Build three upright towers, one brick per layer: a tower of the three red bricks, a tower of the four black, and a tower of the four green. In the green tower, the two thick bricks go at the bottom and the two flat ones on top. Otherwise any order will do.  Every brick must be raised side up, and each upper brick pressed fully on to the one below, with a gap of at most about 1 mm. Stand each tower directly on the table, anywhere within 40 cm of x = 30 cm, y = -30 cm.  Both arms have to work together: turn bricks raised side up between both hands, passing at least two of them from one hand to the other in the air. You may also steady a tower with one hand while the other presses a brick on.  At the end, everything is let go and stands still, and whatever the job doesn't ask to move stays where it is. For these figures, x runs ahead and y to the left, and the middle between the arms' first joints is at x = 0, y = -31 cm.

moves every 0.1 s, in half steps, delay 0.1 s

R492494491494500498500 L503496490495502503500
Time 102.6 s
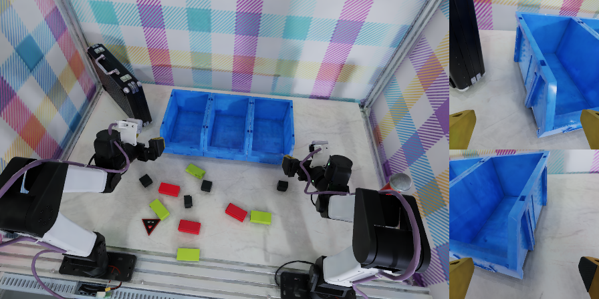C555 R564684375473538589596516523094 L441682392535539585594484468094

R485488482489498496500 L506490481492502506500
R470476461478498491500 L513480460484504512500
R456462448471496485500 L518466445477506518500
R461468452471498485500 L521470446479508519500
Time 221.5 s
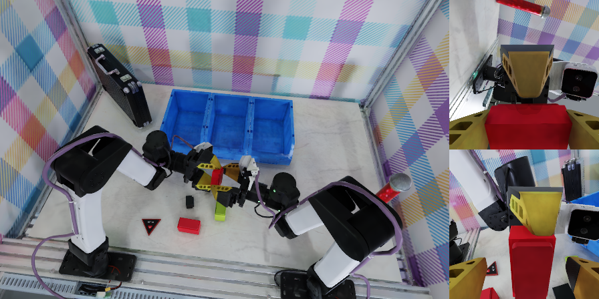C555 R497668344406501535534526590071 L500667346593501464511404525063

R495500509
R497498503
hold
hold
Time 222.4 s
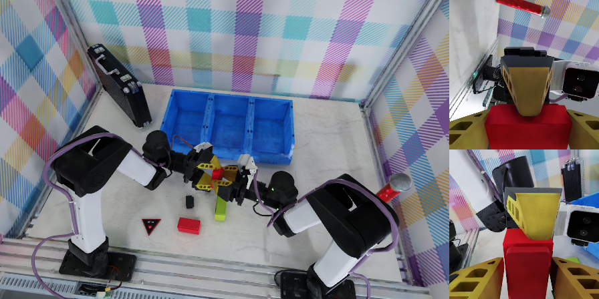C555 R496667345406500535534526591037 L500667346593501464511404525063

R500502500500500500491
R500502500500500500494
R500502500500500500494
R500502500500500500494
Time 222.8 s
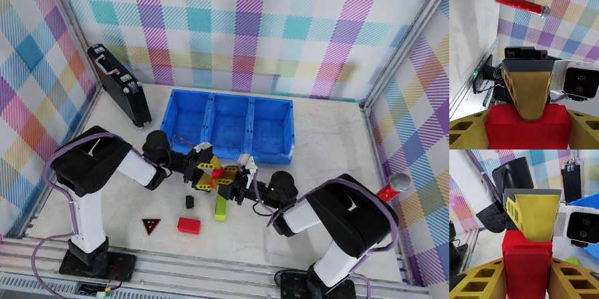C555 R496667345406500535534526591031 L499667346593501463511404525063

R500502500500500500504 L498500499501500498526
L496500501501500498526
R508500496 L489500503501500498516
R515498492 L481504507
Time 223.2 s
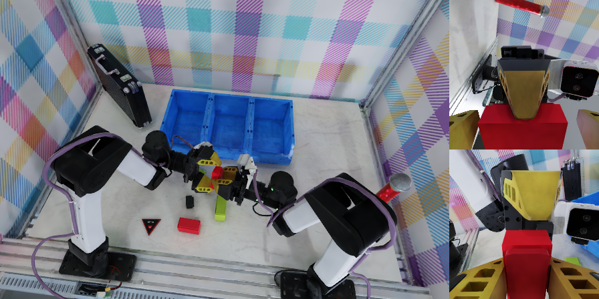C555 R496668345406500535534526590031 L499666346593500463510404525088

R519502485499498489500 L462508515498498506500
R524506476498496480500 L446512518499496510500
R515516465495490463500 L432518522497490524500
R506536462490488451500 L428518515497486535500
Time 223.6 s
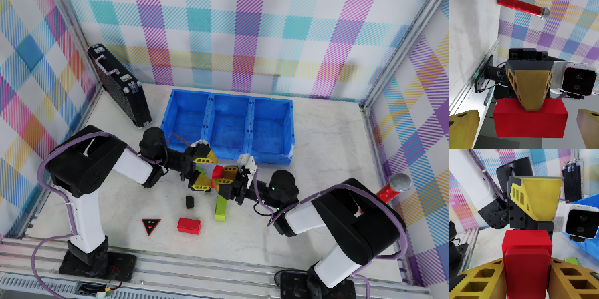C555 R497665344406502535534524591031 L496666349594503465512404524088

R493560462483486440500 L429528507494484546500
R486568466481484435500 L417542503488480559500
R482572463480484431500 L403548501484474570467
R491570463482488431500 L389546498485472579467
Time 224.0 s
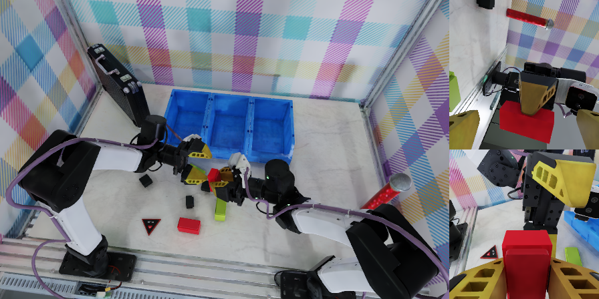C555 R494666341407523529533517593031 L492667353595512470520405523080

R496566461485488430500 L383542490486472584483
R500562460486490433500 L380544483485474586500
R501556463486490433500 L381544477483476585500
R503558465486490433500 L393546474481478578500
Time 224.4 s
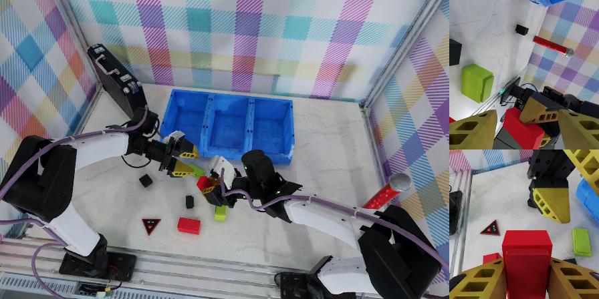C555 R489671338416550522532512594031 L480670358590540485543414529055

R505564464485490430500 L407546475480480569500
R510562463485488428500 L413542483482480563500
R512558462485488430500 L414534492487478561500
R514552462485488430500 L416526499489478560500
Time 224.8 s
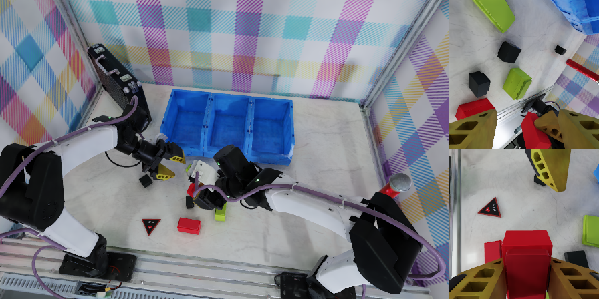C555 R483675335432572515529507596031 L469676357574567491565433537055

R517550461485488430500 L416524499489476560500
R519548460485488430500 L416524499488474559500
R523546459485488428500 L413526497488472559500
R528546459485488428500 L413524495488470559500
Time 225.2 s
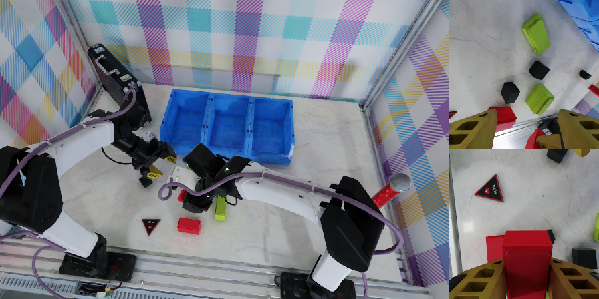C555 R478679332454588510524502597031 L460679359554584496576452544055

R532544458485488428500 L413524495488470559500
R537542457485490428500 L413524495488470559500
R542546455485492434500 L413526495489470560500
R546546454487494443500 L416530494488472559500
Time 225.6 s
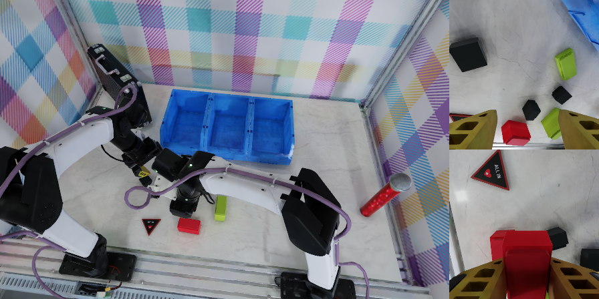C555 R473684329478597506519499598031 L450682362532595502579472554055

R553536460487496456500 L435528488487478546500
R551530466488500467500 L446534485485482539500
R543522472491502476500 L453538483485484535500
R536520472492502481500 L457540482483486532500
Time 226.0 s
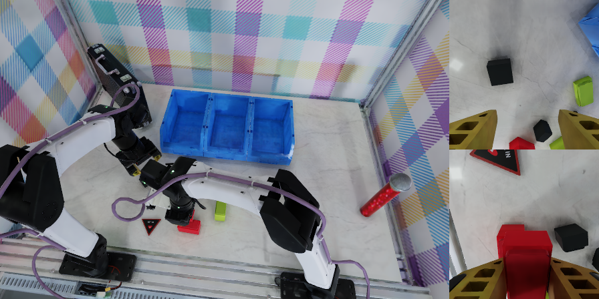C555 R473689326491600503515498599031 L443685364514599504577486562055

R534522471491502482500 L462536480485488527500
R537522476491502482500 L469532480487492521500
R540522481491504482500 L473532479489494515500
R542522482491504482500 L478536478488494513500
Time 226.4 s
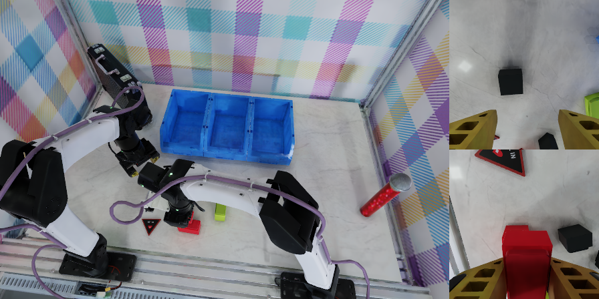C555 R473689324491600503515498599031 L441687364506600503576493565055

R542522482492502481500 L480542477488496513500
R542522482490502480500 L480544477488496513500
R537520482491502482500 L482538477488496511500
R532514485492502485500 L481532479488496511500
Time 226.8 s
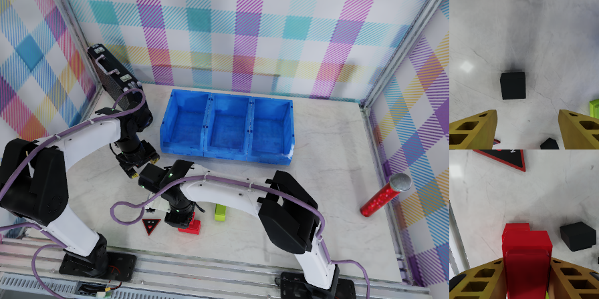C555 R474691324494600502516499599031 L440690364504600503575495565055

R525508489495500490500 L483526480489496509500
R514502494497500495500 L482526477489496509500
R507500498 L482524477489496509500
L483526476488496511500
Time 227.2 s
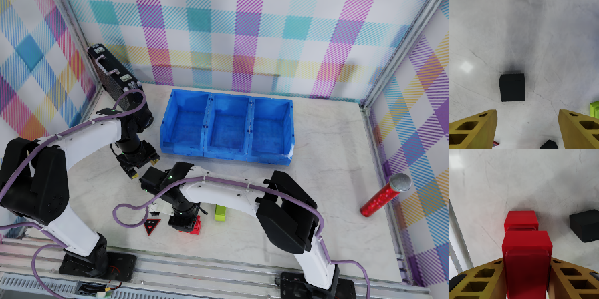C555 R478692322499600500516500599031 L440690364504600503575495566055

R497496501 L483522480489498509500
R497496501 L488514484492498506500
R497496501 L493504489495500503500
R497496501 L496500492
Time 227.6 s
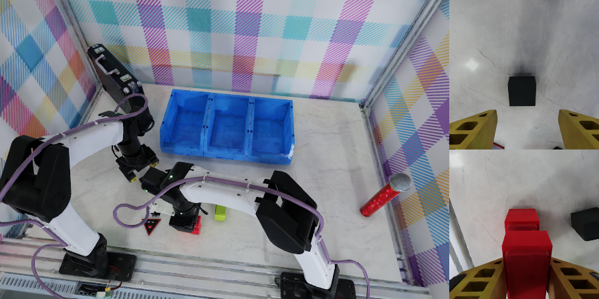C555 R478693322500600499516501599031 L438693362501600499575500567055

R497496501 L495498494
R497496501 L498498493
R497496501 L498498493
R497496501 L497498495
R497496501 L499498497
R497496501 L501498498
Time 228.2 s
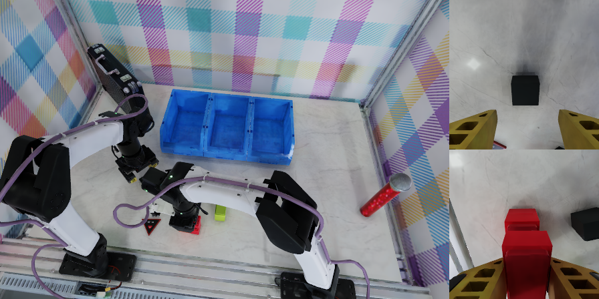C555 R478693322500600499516501599031 L438694362500600498575501567055

R497496501
R497496501
R497496501
R494500498500502500500 L499506502
R491506495 L500514500
R493504496 L500530500
